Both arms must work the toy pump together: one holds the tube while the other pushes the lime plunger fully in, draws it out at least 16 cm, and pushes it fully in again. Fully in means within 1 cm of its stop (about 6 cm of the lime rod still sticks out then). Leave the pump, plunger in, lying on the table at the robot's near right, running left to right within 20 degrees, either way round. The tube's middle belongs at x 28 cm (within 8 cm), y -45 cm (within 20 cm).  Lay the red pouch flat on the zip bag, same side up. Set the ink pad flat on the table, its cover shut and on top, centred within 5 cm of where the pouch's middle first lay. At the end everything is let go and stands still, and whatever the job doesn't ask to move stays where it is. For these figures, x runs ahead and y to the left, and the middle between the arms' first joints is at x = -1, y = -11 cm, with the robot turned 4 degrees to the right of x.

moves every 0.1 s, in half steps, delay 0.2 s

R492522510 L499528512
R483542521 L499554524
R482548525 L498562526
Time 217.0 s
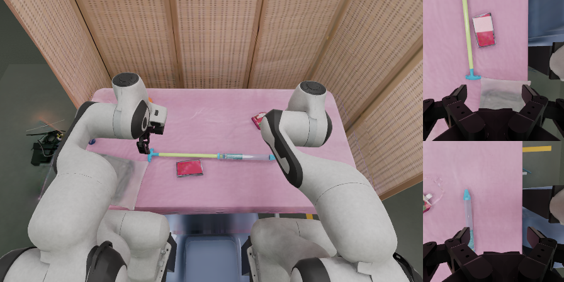C559 R566710362499600497494497400085e559623247 L442708370500600500492500400085e434623253

R475566529 L496584530
R468578534 L495594534496498499500
R463586537500502502500 L494602540
R467574530 L493588533
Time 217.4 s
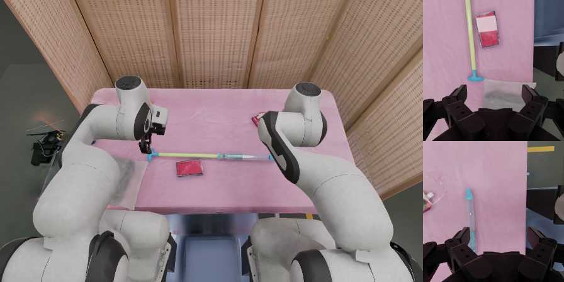C559 R564717367500600498495498400085e559620253 L443717375500600501492501400085e434620260

R467576530 L491590533
R466576534 L490592537498496500500
R465582538502502502500 L490600539
R469572530 L489586530
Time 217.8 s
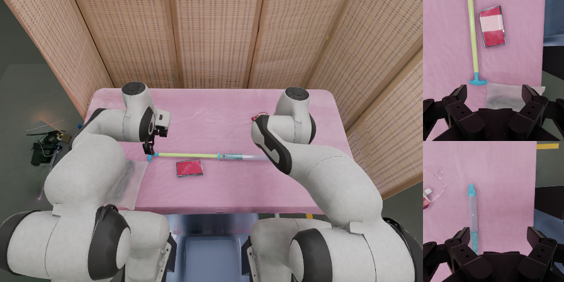C559 R561726372500600498495498400085e559617263 L442729380500600501492501400085e435617271

R469576530 L489590530
R467578532 L489592534
R463584537 L489598541498496502500
R467572530 L489586534
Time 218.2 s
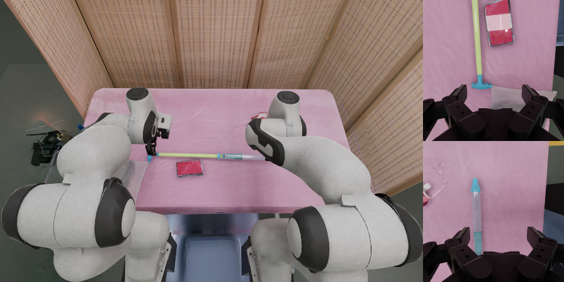C559 R557735376500600499496499400085e559616273 L442740384500600501493501400085e436615283

R466574534500502502500 L490588537
R465576538 L489592543
R464580545 L489598549
R469568538 L489584543
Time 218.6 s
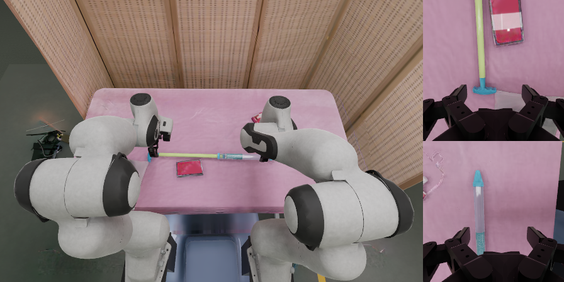C559 R554744379501600499496499400085e559615283 L442750388500600501494501400085e436615295

R469568540 L490574537
R471566539 L489560530
R471562539 L490548528500498502500
R474558535500502500500 L489540524
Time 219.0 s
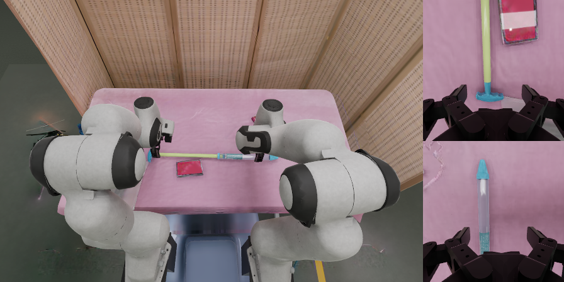C559 R550753384500600499496499400085e559616295 L442760392500600500494500400085e437617308

R477552532 L490536520
R484540525 L488528516
R487534522 L489522512
R488528518 L490518508
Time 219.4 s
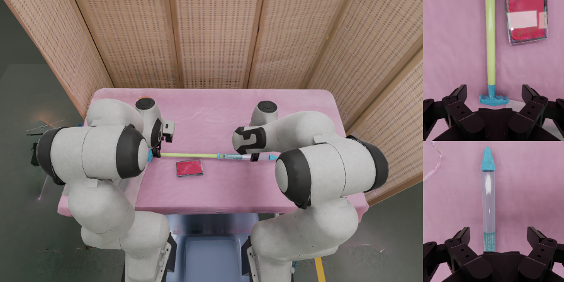C559 R548759387499600499495499400085e558618303 L441763394500600500495500400085e437619312

R488526518 L490514508
R488526518 L490514506
R488528518 L492512507
R488528518 L495510503
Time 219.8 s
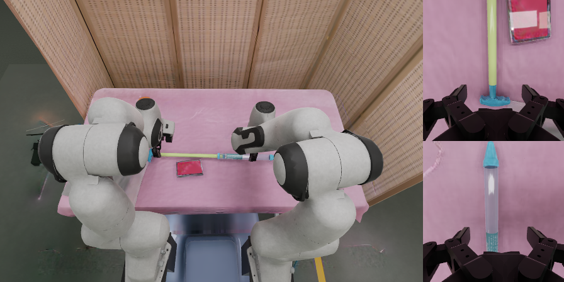C559 R547762389499600499495499400085e558619306 L441764395500600500495500400085e437619314

R489524514 L498506502
R491520512
R492516510
R494512509
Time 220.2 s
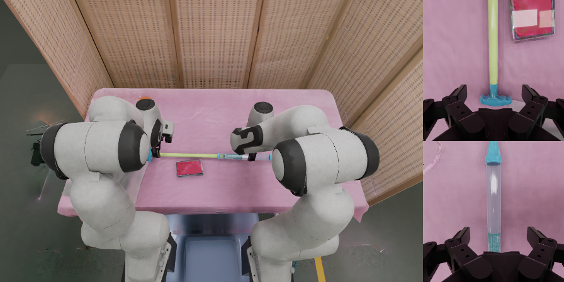C559 R546763390499600499495499400085e558620309 L440766395500600500495500400085e437620316

R494510507
R494510507
R495510505
R495508503
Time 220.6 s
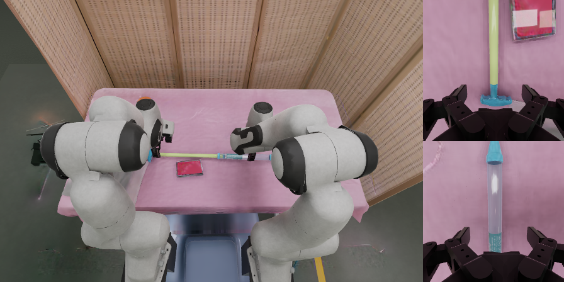C559 R546764390500600499495499400085e558620310 L440766395500600500495500400085e437620316

R497504503
hold
hold
hold
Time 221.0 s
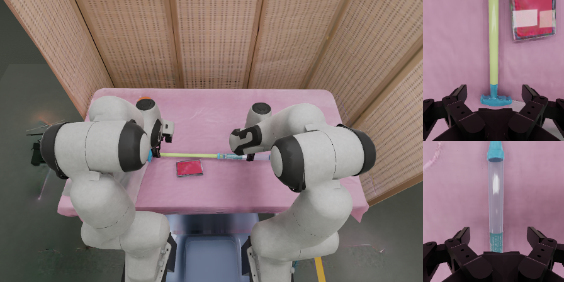C559 R545765391500600499495499400085e558620311 L440766395500600500495500400085e437620316

hold
hold
hold
hold
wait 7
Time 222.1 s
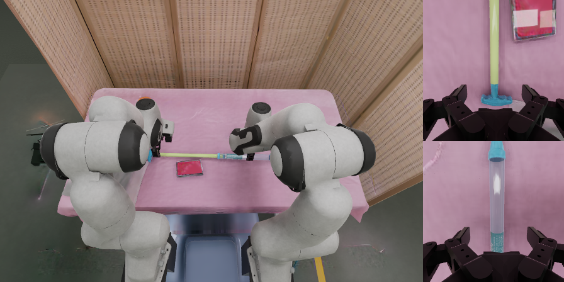C559 R545765391500600499495499400085e558620311 L440765395500600500495500400085e437620315

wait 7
R501500496
R501500496
R501524496500498500474 L500524502498498500466
R502540498500498500474 L500542502498498500466
R502544498500498500478 L500546502500498500470
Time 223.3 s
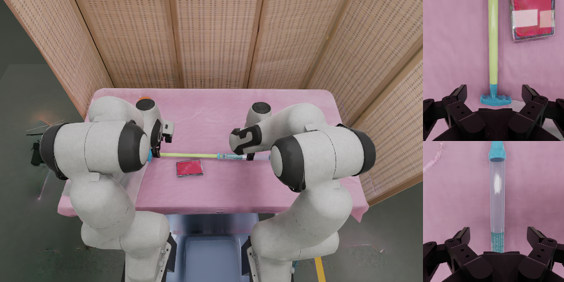C559 R545765391500600499495499400081e558621311 L440765395500600500495500400081e437620316

R501552504502500500487 L499556506500498498479
R501554506 L498558508500498498489
R500552508 L498556510
R498544508 L499548512
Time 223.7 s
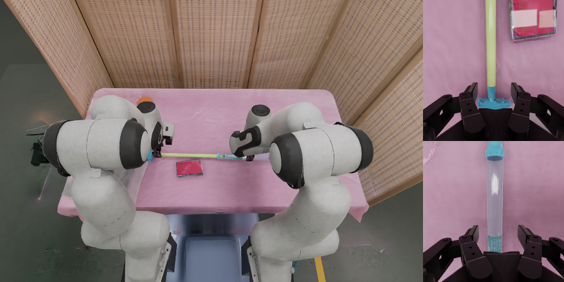C559 R546769390500600499496499400059e558622314 L440770394500600500495500400050e437621319

R498538510 L499542512
R498534510 L499538514
R497532512 L499536516
R497534512 L499536516
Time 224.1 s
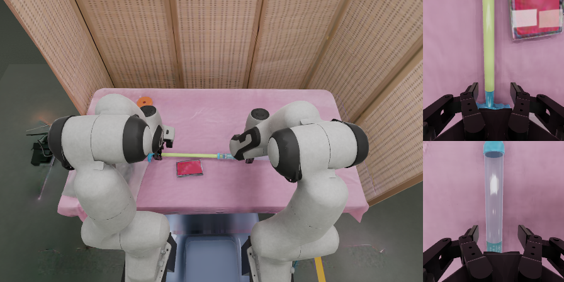C559 R546774389500600499496499400059e558623318 L440774393500600499495499400050e437623323

R497534512 L499536516
R495532513 L498534518
R495526513 L498528518
R495520515 L498524520
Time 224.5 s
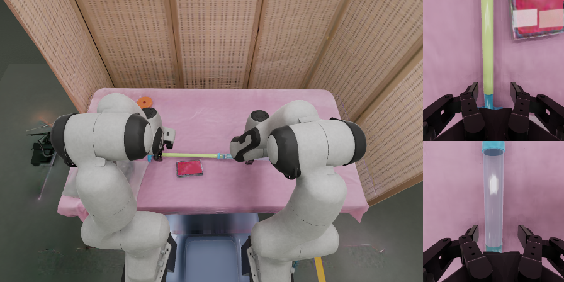C559 R546776389500600499496499400059e558625320 L440777393500600499495499400050e437624325

R495516515 L500520520
R497514516 L500518520
R497514516 L500516520
R495514513 L500516520
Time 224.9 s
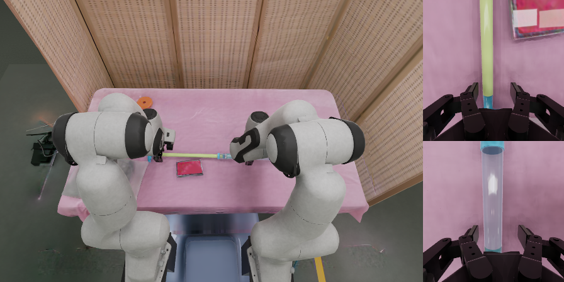C559 R546777389500600499496499400059e558625321 L440778393500600499495499400050e437624326

R496512511500500500460 L498516518500500500460
R498508508500500500460 L499514512500500500460
R499502504500500500460 L500510508500500500460
R502498500500500500460 L500504502500500500463
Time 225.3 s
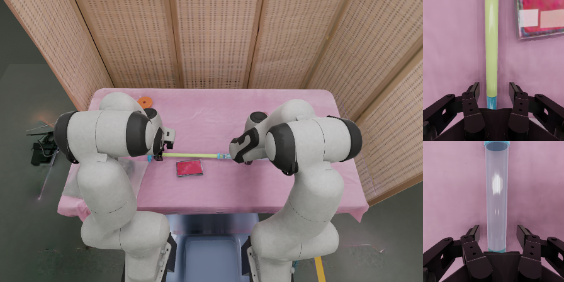C559 R545779391500600500496500400047e557626323 L440780395500600500496500400037e437625328

R500496498500500500462 L500498500500500500472
R500496498500500500470 L499498494500500500482
R501496496500500500473 L499498494500500500483
R501496496500500500473 L499498494500500500483
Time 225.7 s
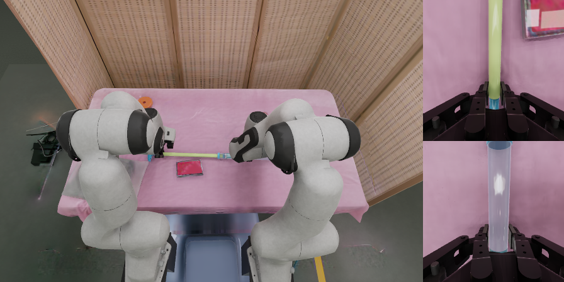C559 R545779391500600500495500400026e557627324 L440780396500600500496500400017e437626330

R501496496500500500474 L499498494
R501496496 L499498494
R501496496 L499498494
R501496496 L499498494
R501496496 L499498494
R501496496 L499498494
R501496496 L499498494
R501496496 L499498494
R501496496 L499498494
R501496496 L499498494
R501498496 L499498496
hold
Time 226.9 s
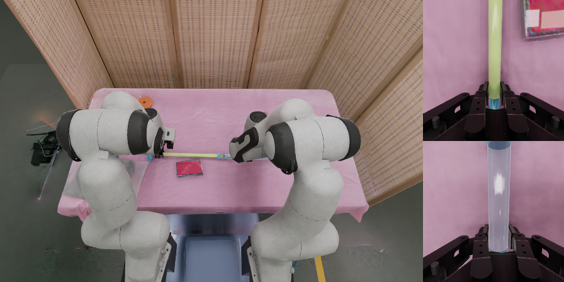C559 R545779391500600500496500400026e557627323 L440780396500600500496500400017e437626330

hold
hold
hold
hold
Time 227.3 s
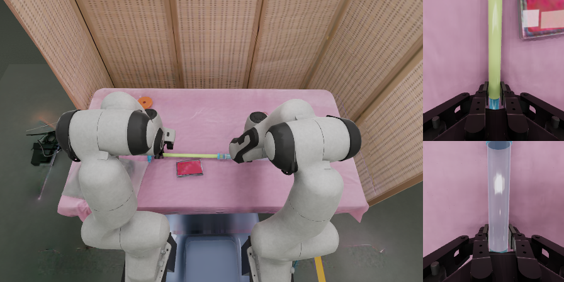C559 R545779391500600500496500400026e557626322 L440780395500600500496500400017e437625328

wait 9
R502480500 L503466503
R502460500 L508434502
R500452500 L537436500
R501452496 L566446496
R497458493 L592466489
R492476490 L612484483
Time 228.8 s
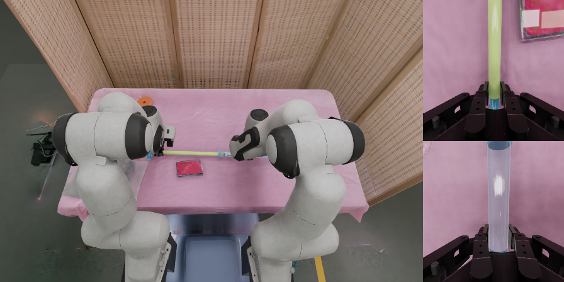C559 R547773392501600501495501400026e557624319 L442773397500600502496502400017e438624324

R486488489 L621496481
R481496492 L621500481
R481498494 L618502482
R480498496 L617502486
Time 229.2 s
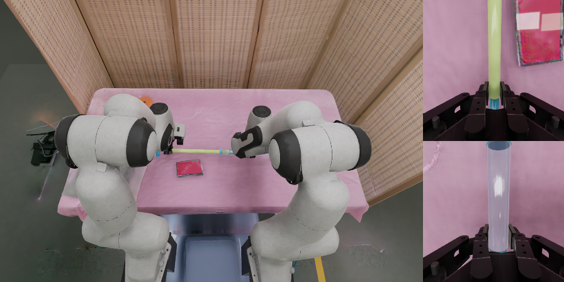C559 R548770391501600500495500400026e558622315 L458771395500600502495502400017e442622321

R480500498 L619502491
R484500499 L623504492
R490500500 L624508494
R496500501 L626510494
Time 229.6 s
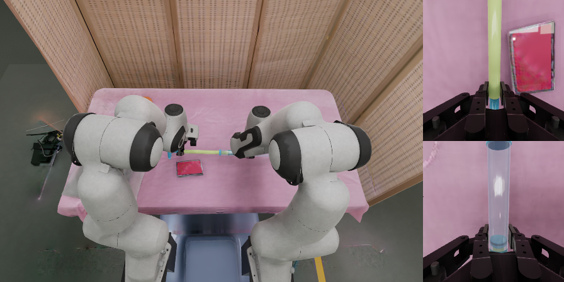C559 R546770391500600500495500400026e558622315 L470770394500600502496502400017e445622321

L626512494
L628514495
L624514496
L615514496
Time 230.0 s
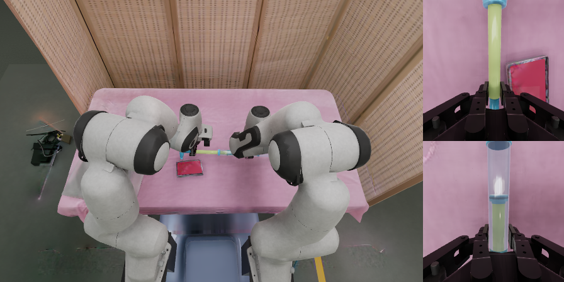C559 R545770391500600500495500400026e558622315 L484769393500600502496502400017e449623321

L607514496
L580514497
L556514498
L537514498
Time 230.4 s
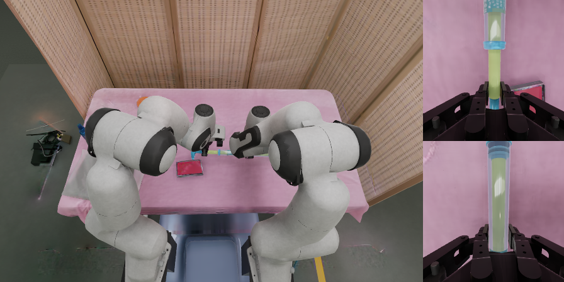C559 R546770391500600500495500400026e558622315 L497769393500600502495502400017e453625323

L527514500
L496514499
L467514501
L465514501
L436514503
R507504497 L414512502
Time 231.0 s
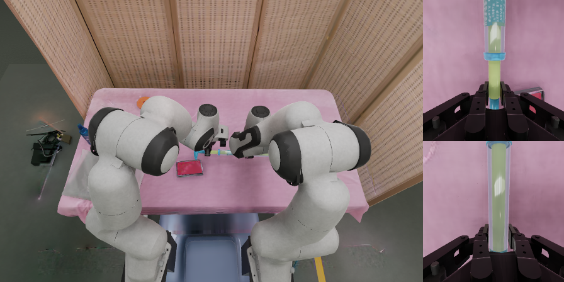C559 R545769392500600500496500400026e558622315 L497770393500600502496502400017e453625323

R507504495 L391512501
R507504495 L410508501
R507502495 L406504500
R507502495 L406502500
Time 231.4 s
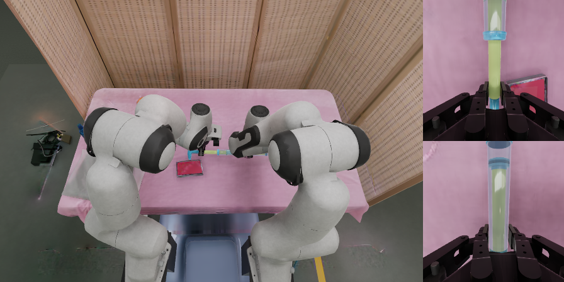C559 R544770391500600500496500400026e557622315 L485771394499600499496499400017e450625324

R507502495 L396500500
R507502495 L416498498
R505502497 L413498498
R503502497 L409496497
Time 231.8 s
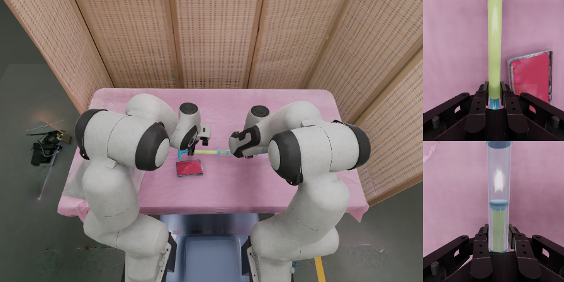C559 R545770392500600500495500400026e558622315 L474772395498600499495499400017e447624323

R503502497 L398496499
L417494496
L415494498
L413492498
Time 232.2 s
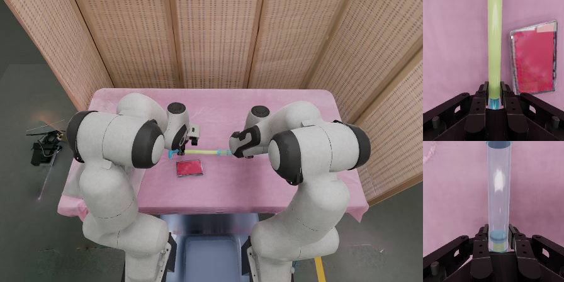C559 R545770391500600500495500400026e558622315 L462772395498600499495499400017e444623323

L404492500
L402490499
L406490500
L435490498
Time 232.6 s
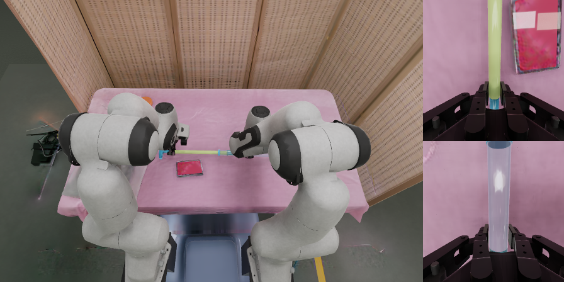C559 R545770391500600500495500400026e558622315 L452772395498600498495498400017e441623323

L462490498
L513490497
L552490495
L552490495
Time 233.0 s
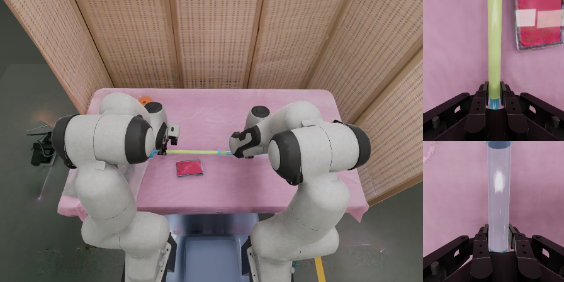C559 R546770391500600499495499400026e558622315 L445772395499600498495498400017e439623322

R494498501 L577490494
R487498501 L595492494
R485496501 L614492494
R485496501 L595492496
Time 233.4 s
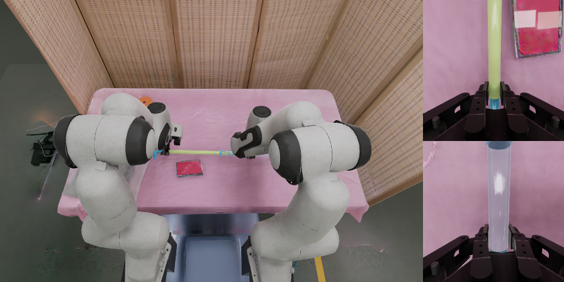C559 R547770391500600499496499400026e558622315 L451772395499600499495499400017e440622322

R487496503 L597492498
R489496504 L598494501
R493498503 L610494501
R495498503 L591496503
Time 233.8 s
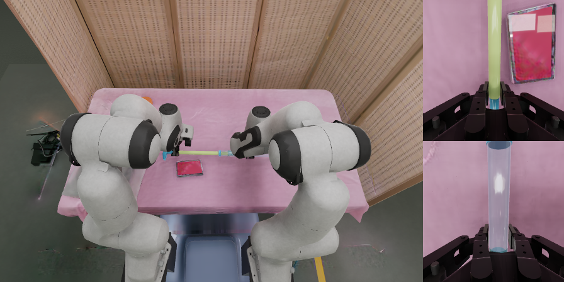C559 R546770391500600499496499400026e558622315 L464771393500600499496499400017e444622321

L596498502
L600502503
L612504502
R502504500 L592506501
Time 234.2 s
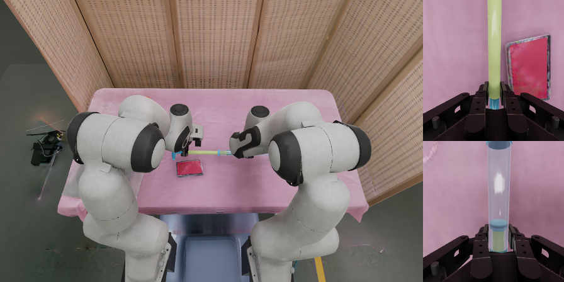C559 R545769391500600500497500400026e558622315 L474770393500600501497501400017e446623321

R502504500 L592506501
R502504500 L586506500
L584506500
L582508499
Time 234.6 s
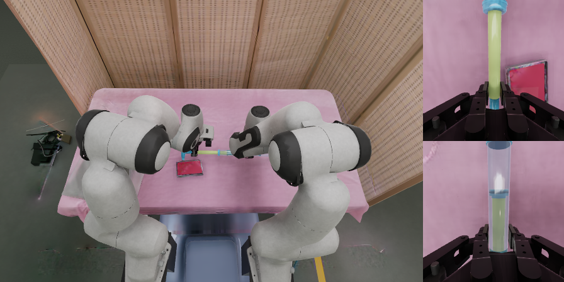C559 R545770391500600500496500400026e558622315 L485770393501600501496501400017e450624322

L574508499
L555508500
L549508500
L545508499
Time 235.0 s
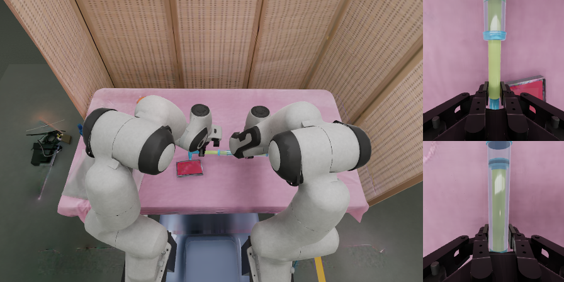C559 R545770391500600500495500400026e558622315 L493770393501600501495501400017e452625323

L545508499
L545506499
L545506499
L545506499
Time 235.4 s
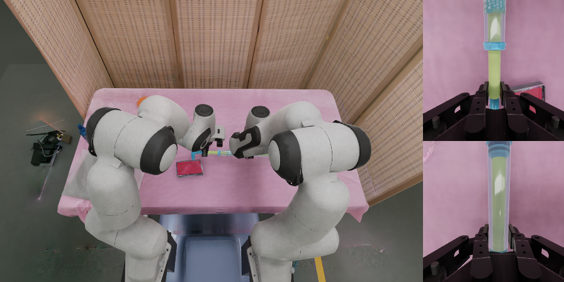C559 R545770391500600499495499400026e558622315 L495770393501600501495501400017e453625324

L543506501
L537506500
L531508500
L527508500
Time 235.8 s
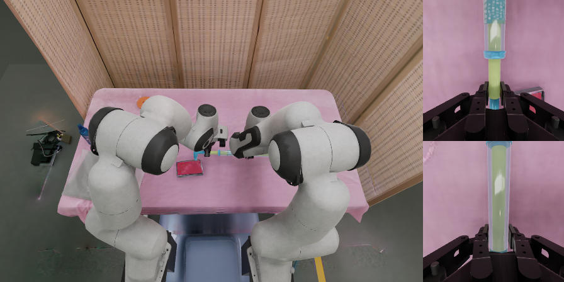C559 R546770391500600500495500400026e558622315 L498770393501600501495501400017e454625324

L525508499
L525506499
L523506499
R498498502 L521506498
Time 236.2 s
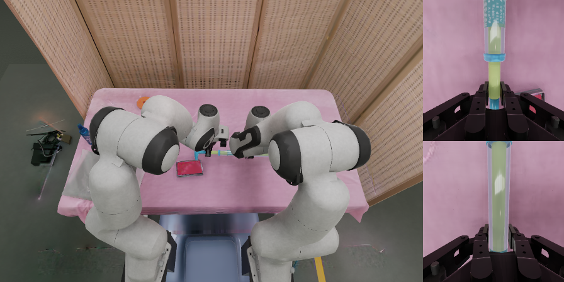C559 R546770391500600499495499400026e558622315 L499770393500600501495501400017e454626324

R493496503 L518504500
R493496503 L516504499
R491496502 L517504497
R491496502 L517504497498498500534
